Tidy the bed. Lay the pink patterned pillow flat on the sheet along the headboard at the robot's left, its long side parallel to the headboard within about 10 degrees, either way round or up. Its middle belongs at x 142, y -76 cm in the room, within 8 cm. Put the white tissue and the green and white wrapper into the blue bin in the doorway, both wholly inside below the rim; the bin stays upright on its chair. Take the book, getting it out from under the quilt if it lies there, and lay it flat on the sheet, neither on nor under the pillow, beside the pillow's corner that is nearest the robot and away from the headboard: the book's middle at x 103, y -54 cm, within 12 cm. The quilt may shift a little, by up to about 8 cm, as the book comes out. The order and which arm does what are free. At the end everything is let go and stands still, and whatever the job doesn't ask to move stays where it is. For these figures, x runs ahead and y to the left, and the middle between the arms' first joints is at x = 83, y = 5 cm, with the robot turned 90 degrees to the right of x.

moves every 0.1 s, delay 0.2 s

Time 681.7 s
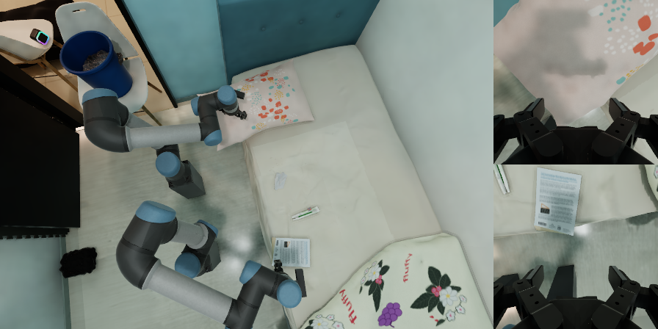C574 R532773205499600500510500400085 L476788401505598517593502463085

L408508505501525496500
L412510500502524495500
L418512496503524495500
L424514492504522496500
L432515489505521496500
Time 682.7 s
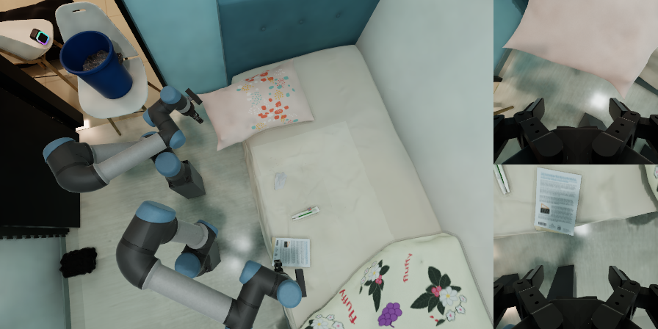C574 R532773205499600500510500400085 L430793401519597516568499426085

L480508493503508498500
L487505495502505499500
L493503497501503499500
L496502498
L498501499
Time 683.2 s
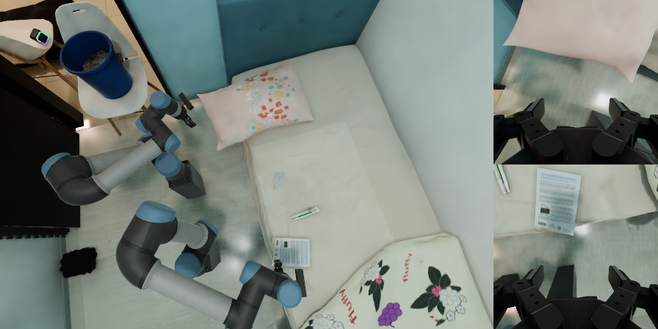C574 R532773205499600500510500400085 L422796399523596517559500420085

hold
hold
hold
hold
hold
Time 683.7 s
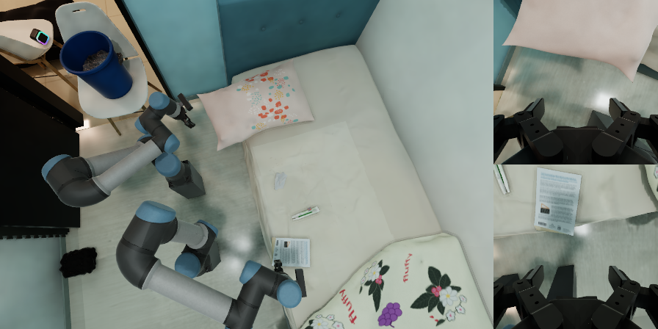C574 R532773205499600500510500400085 L422796399523596517559500419085

hold
L502502501
L506508504500501500500
L512516509500502500500
L519527514500504500500
L525539517500506500500
L529550519500508501500
L530560518500509501500
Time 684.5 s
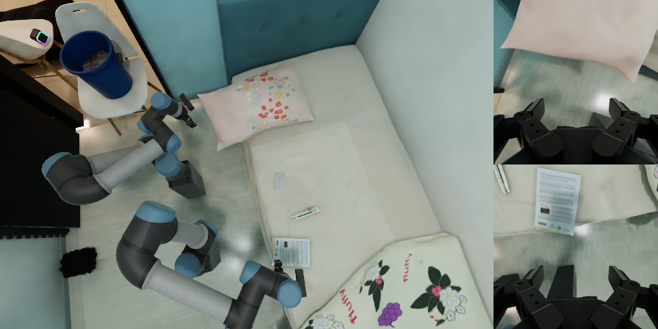C574 R532773205499600500510500400085 L424799400524596517557500418085

L528567516500510501500
L524571511499510501500
L519572506499511500500
L514570501499511500500
L508566496500510500500
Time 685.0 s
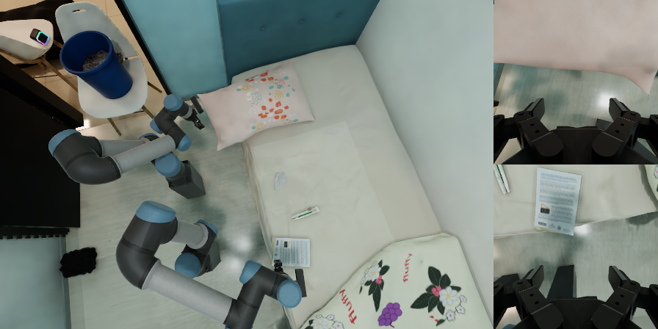C574 R532773205499600500510500400085 L432817406525596515550501413085

L503559493500509500500
L500550491500508500500
L498540490500507500500
L498529491500505500500
L498518494500504500500
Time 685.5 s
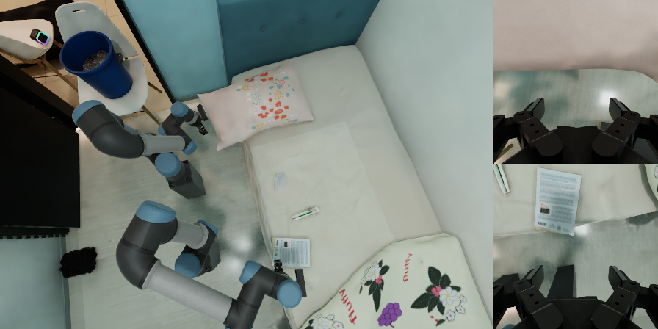C574 R532773205499600500510500400085 L435836405527596513541501409085

L499511496
L500506498
L500503499
L500502499
hold
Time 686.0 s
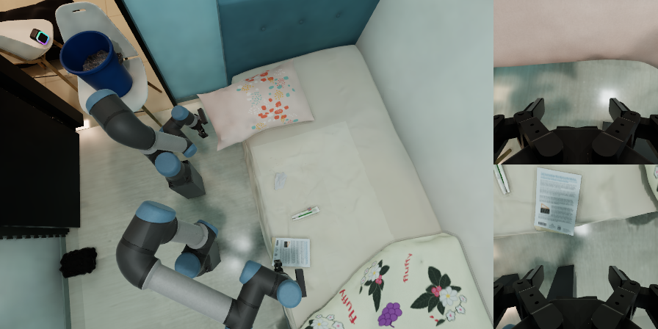C574 R532773205499600500510500400085 L434841404527595512538501407085

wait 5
L506500502
L512500504
L515500506
L519500508
L521499509500499500500
